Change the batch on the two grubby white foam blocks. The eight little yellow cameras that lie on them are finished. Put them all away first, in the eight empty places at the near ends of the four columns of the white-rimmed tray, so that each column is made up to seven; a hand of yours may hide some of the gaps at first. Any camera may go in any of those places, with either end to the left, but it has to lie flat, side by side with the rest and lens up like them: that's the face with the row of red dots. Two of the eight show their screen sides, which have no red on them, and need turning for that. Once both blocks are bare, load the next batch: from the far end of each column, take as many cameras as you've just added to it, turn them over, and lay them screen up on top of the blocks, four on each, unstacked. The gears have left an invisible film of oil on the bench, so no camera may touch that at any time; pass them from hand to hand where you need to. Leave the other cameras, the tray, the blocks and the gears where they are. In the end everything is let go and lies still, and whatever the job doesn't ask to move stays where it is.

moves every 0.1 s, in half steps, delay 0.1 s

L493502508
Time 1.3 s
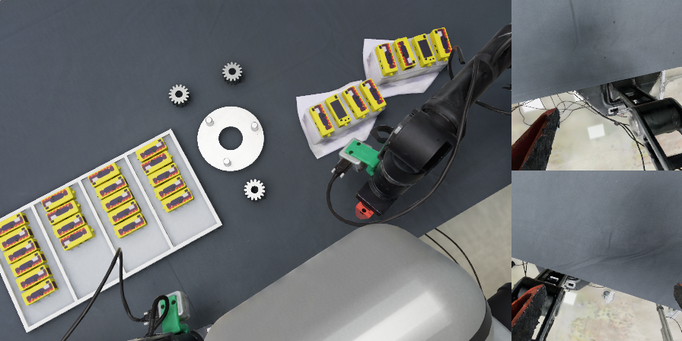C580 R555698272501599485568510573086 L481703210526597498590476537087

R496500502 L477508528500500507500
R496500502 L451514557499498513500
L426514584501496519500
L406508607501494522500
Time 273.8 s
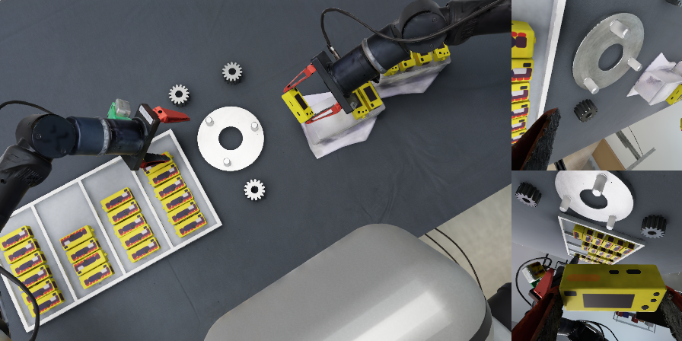C580 R519692311429562467559528424060 L465703298565575516548444567086

R518504506505504487490 L495508501501508514500
R516504505504504489490 L495508501500508516500
R521510508504508481490 L485514498499508522500
R526512508504508477490 L485518498499510525500
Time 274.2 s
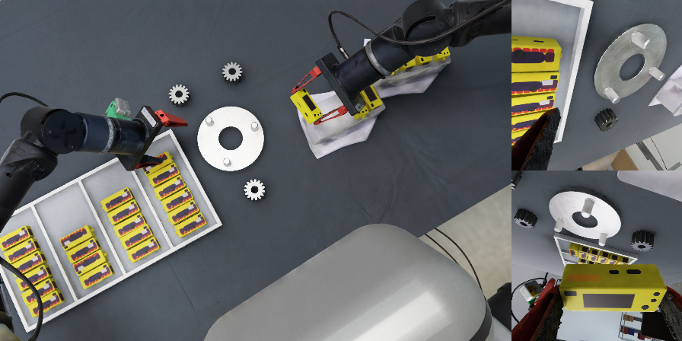C580 R523694312434569471558523422060 L463705297557582512558451565086

R515504506505504487490 L495508501501508514500
R515504506504504489490 L497508498501508514500
R522510506504508481490 L490514497500510521500
R523512509505508480490 L489516496499510522500
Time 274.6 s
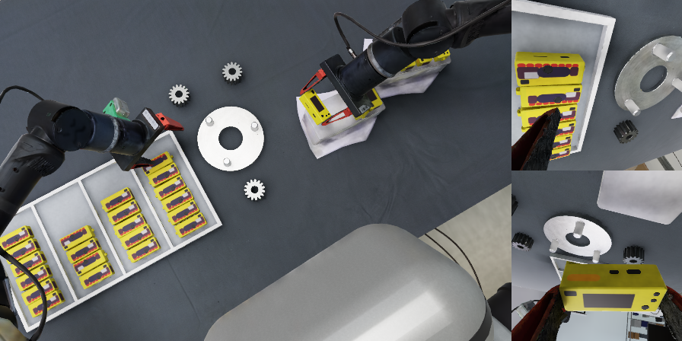C580 R527697312443578475557516419060 L458710296544590508568461563086

R515506506505504487490 L497510501500508516500
R513504505504504489490 L498508499501508514500
R513504505504506486490 L497512498500508516500
R515506506504506486490 L495512497498508515500
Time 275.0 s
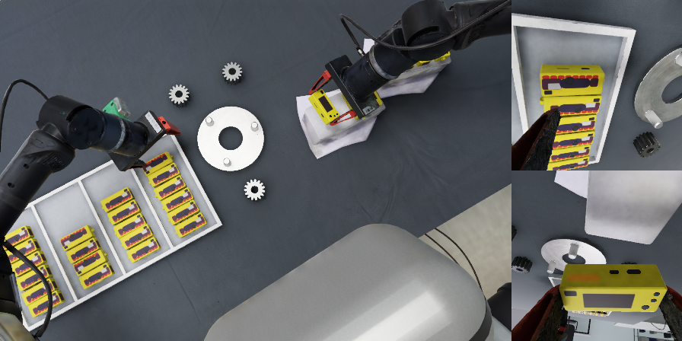C580 R531699313451585479554511417060 L456712296532594506575471560086

R513506505503504488490 L498512499499508513500
R510504503503504488490 L498512499499508513500
R502500504504502493490 L501508498499506509500
R502500504503500495490 L504506498499504506500
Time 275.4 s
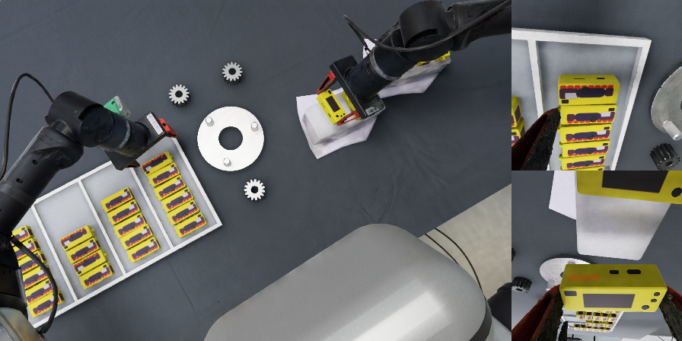C580 R534701313458589482552507415060 L453714296523597504579479557086

R507502504502502492490 L502510497499504506500
R507504504502504492490 L501512498499506509500
R504502505504502493490 L502512497499506509500
R505502503504502493490 L505510496499506506500
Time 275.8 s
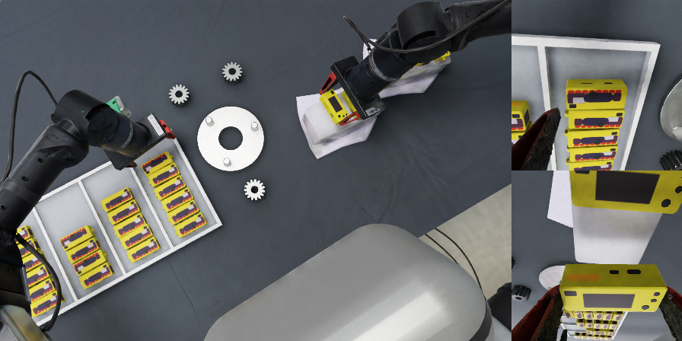C580 R536702314462591483550505414060 L452715295517598503582484556086

R505502503503502495490 L505510496499504506500
R502500504501502494490 L502510497499504506500
R502500504501502494490 L504508498500504504500
R501500505 L505508499500504504500
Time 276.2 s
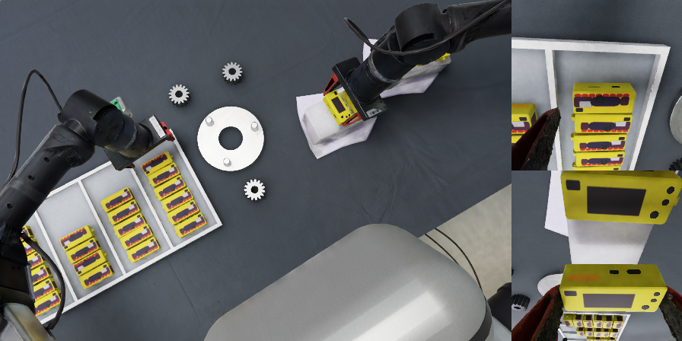C580 R537703314466593484549503413060 L451716295513599502583488555086

R503500506502500497490 L504508498500504504500
R505500507503502495490 L506508497
R501500505 L506506497499504502500
R500500504503502495490 L504506498500504504500
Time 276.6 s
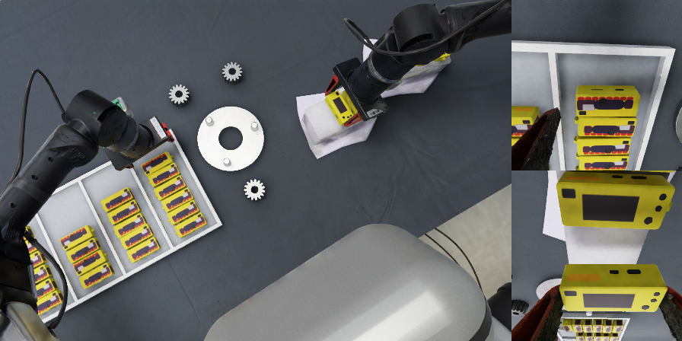C580 R538703314468594484548502413060 L450717295510599502584491554086

R502500504503502495490 L504506498500506507500
R501500505504502493490 L505508496498506508500
R501500505502502492490 L506508497498504508500
R500498504502502492490 L507508500499504506500
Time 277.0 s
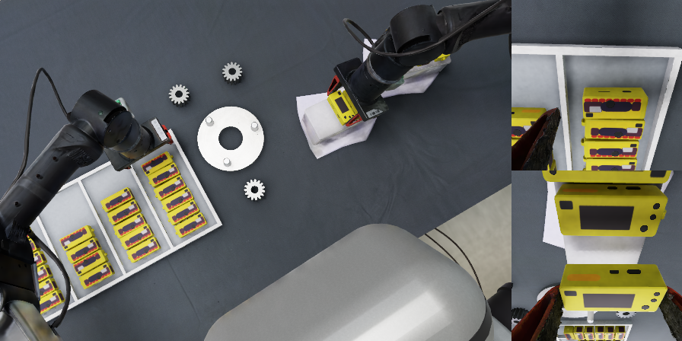C580 R539704314472595486547500412060 L449718294506600501585495552086

R500498504501502494490 L505508499499506506500
R501500505503502495490 L504508498500506507500
R501498505 L505506499
R500498504 L508504498
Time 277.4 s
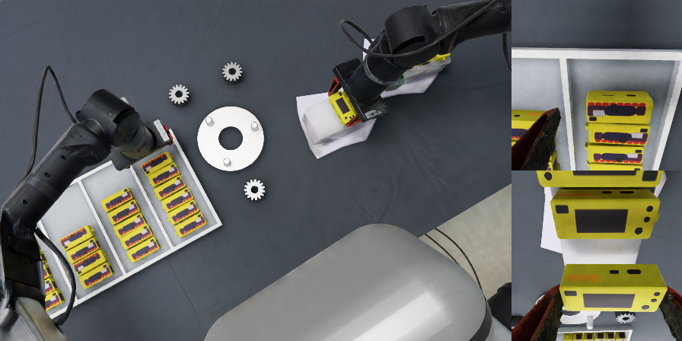C580 R540704314476596486546499411060 L448719294500600500587500550086

R498498503 L508502498
R497498505 L507502500
R498498503 L507502500
R498498503 L505504499
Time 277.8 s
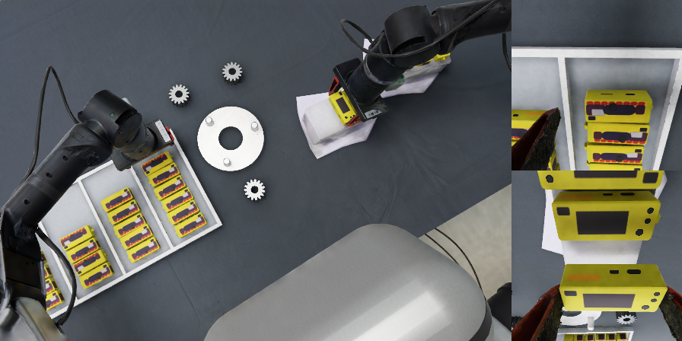C580 R540704314476596486545499411060 L449719294500600500587500550086

R498498503 L503502499
hold
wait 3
R502508501 L499508497
R501516503 L500518493500498500500
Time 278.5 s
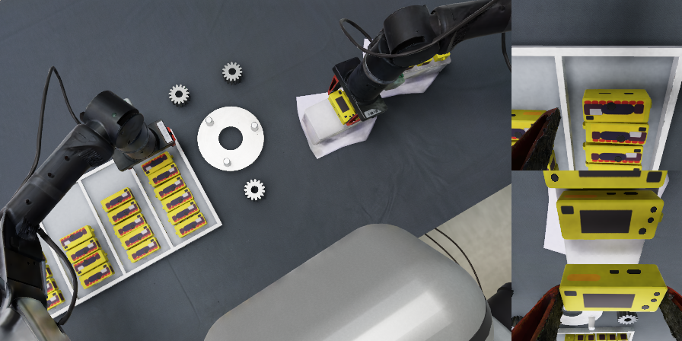C580 R539704315476596487546500411060 L449719294500600500587500549086

R502520501 L500522493
R501522498 L501522494
R501524498 L498522499
R501526498 L498524499
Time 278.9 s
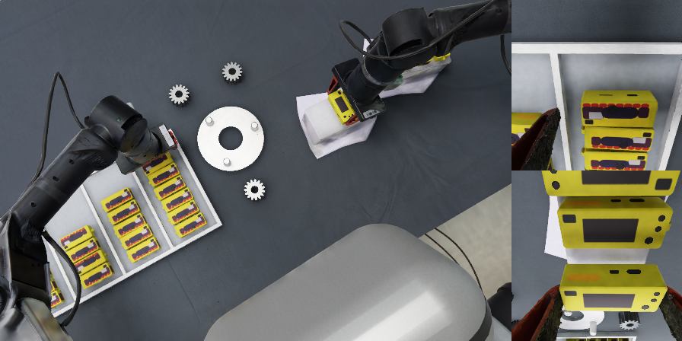C580 R539707315477596488545500411060 L450722293499600500587500549086

R499524497 L498524499
R499524497 L500522500
R499516497 L500514500498498499487
R501510498 L500508500500500500487
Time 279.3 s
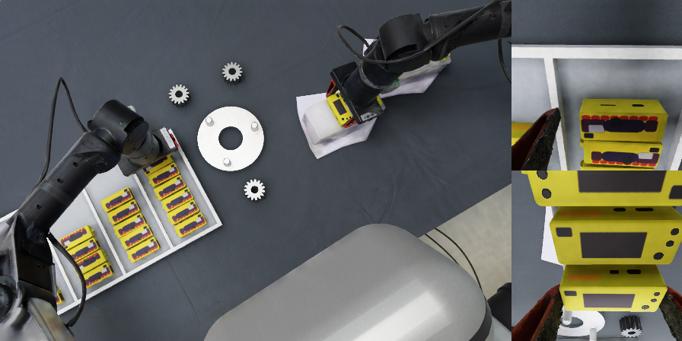C580 R539710315477596488545500411060 L450726293500600500587500550084

R501504498 L499502502500500500492
hold
hold
hold
hold
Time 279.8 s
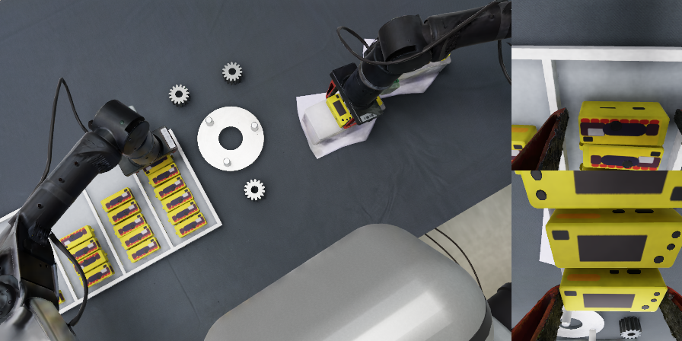C580 R539711315477596488545500411060 L449727293499600500587501550074

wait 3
R502504501 L500504500
R500506500 L500506500
R500504500500500500514 L501506498500500500473
R500502500500500500513 L501504498500500500473
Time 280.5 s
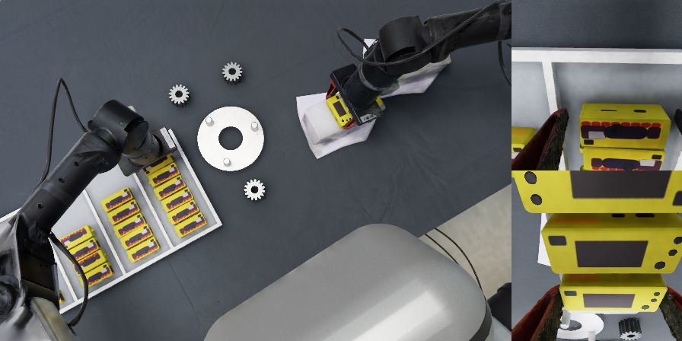C580 R539712315476596487545500411061 L449727293500600500587500550069

R500502500500500500510 L500502500500500500484
L500500500500500500487
L500500500500500500487
L500500500500500500487
R499492502 L500490500
R500484500 L499476502
R500472500 L494460506
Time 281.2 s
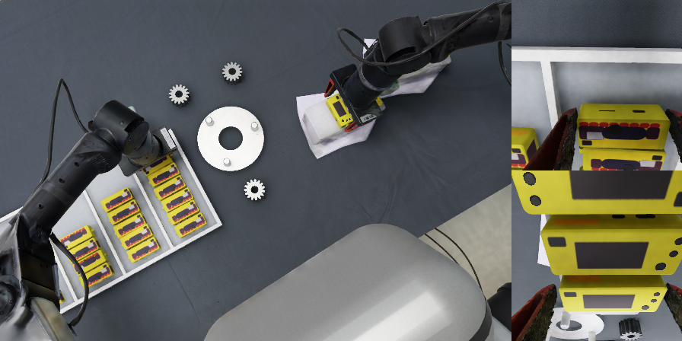C580 R539712315476596488545500411071 L450727293500600500587500550060

R500464500 L493448508
R492466502498498508500 L495446516503494490490
R485472505494494518500 L500454516502490480490
R473472510492492526515 L503460523503486471490
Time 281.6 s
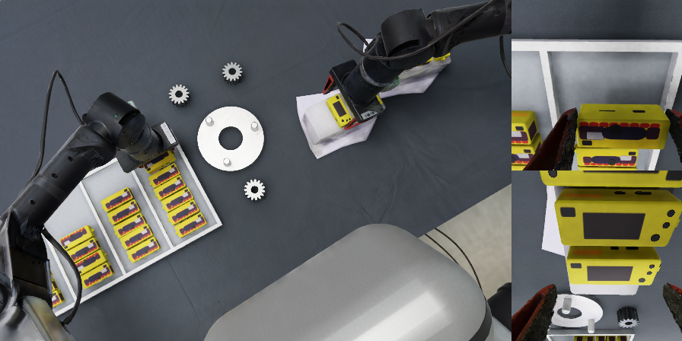C580 R538707314473595485548500412071 L452721294506600499586495551060

R467470518493494528515 L506458526503482467490
R463468520494492531509 L508456530501480466490
R462470517492492530500 L508454530501480466490
R464470518492494530500 L510456531502482464490
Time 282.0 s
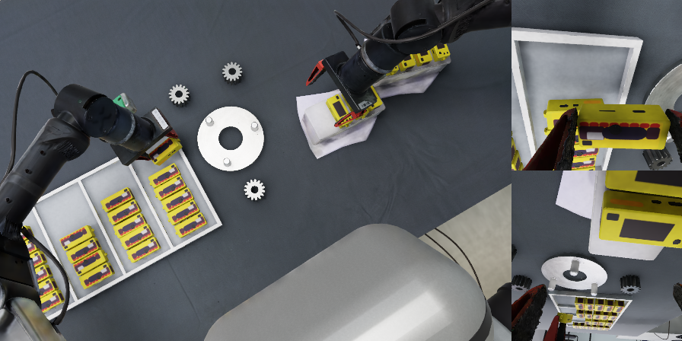C580 R530701316455587477554506416085 L456715298529596501576476560060

R462470517491492532500 L513456530502482464490
R461470515489492531500 L513456530501480466490
R460472516489492531500 L514456531502482464490
R456472512489490531500 L514456531502482464490
